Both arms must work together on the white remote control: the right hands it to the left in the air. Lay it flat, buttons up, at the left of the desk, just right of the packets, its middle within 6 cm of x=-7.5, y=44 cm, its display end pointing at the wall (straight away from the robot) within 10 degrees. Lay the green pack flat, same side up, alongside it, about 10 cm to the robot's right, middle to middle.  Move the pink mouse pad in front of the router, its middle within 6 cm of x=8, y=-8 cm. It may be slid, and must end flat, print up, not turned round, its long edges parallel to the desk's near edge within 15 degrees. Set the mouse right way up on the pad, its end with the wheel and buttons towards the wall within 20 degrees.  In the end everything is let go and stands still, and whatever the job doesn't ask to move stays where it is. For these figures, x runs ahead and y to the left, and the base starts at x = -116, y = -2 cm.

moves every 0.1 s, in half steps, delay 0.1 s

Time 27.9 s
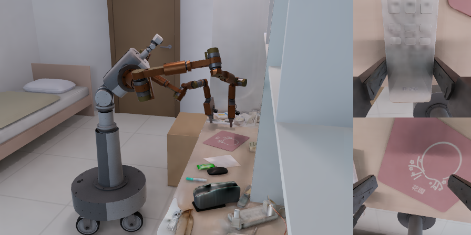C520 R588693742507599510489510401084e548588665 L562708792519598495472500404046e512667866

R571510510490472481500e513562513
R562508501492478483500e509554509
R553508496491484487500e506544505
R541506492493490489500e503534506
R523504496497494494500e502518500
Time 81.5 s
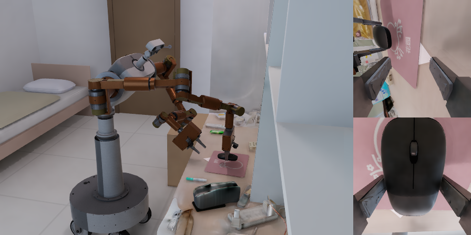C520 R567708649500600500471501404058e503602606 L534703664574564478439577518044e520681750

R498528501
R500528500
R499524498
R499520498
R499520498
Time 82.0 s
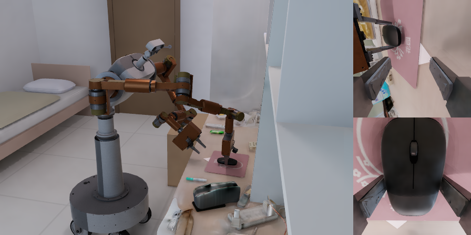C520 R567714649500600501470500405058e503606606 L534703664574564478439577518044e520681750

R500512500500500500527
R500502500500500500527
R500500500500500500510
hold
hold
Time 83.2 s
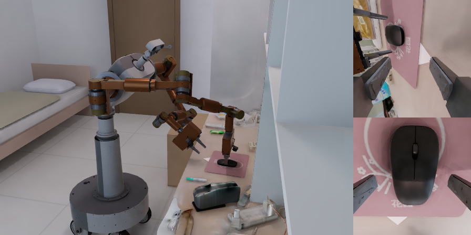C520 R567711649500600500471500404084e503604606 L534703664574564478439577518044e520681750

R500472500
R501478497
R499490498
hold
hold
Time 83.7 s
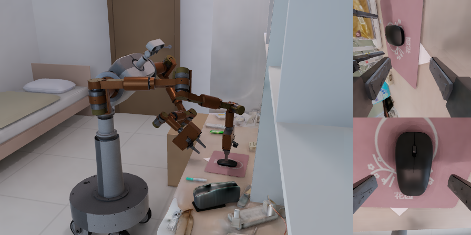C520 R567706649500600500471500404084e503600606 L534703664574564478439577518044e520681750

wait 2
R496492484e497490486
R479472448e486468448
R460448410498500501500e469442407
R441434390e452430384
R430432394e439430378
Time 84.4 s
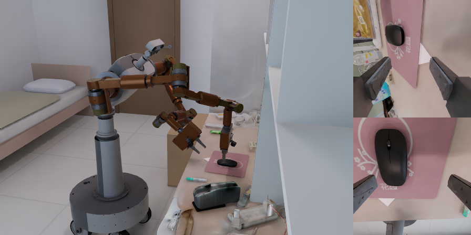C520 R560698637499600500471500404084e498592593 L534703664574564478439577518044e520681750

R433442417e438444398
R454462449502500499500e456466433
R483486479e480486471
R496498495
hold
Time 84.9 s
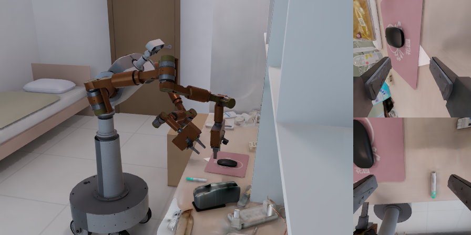C520 R548687619500600500470500405084e487582573 L533703663574564477439577518044e520681749

hold
hold
hold
hold
hold
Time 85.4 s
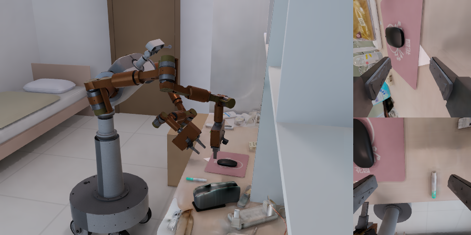C520 R548688620500600500470500404084e487582573 L533703663574564477439577518044e520681750

hold
hold
hold
hold
hold
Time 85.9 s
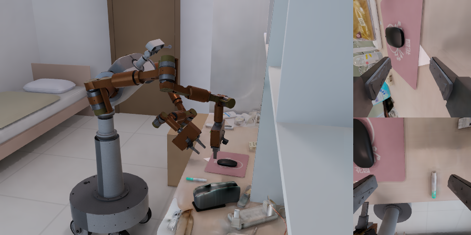C520 R548688620500600500470500404084e487582573 L533703663574564477439577518044e520681750

hold
hold
hold
hold
hold
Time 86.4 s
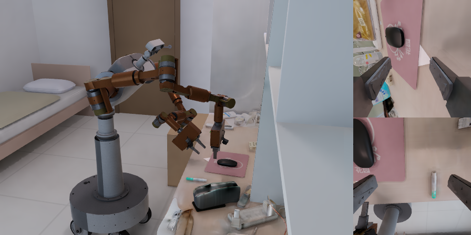C520 R548688620500600500470500404084e487582573 L533703663574564477439577518044e520681750

done
